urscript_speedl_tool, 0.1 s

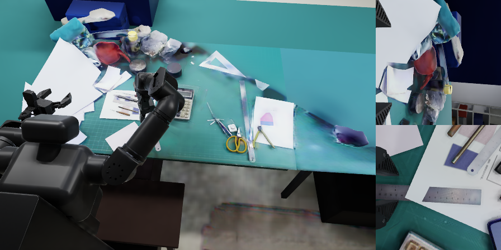R -206 1225 818, -2 100 1, 94 1 33, 39. L -636 1057 895, 25 28 93, 97 -3 -26, 108. Camera 1257, 0 84 55, 100 0 0

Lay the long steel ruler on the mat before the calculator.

speedl(in_tool([-0.027, 0.005, 0.002, 0.01, -0.05, 0.12]), a=5) # right
rq_move(163) # right
speedl(in_tool([0.000, 0.000, 0.000, 0.00, 0.00, 0.00]), a=5) # left
rq_move(0) # left
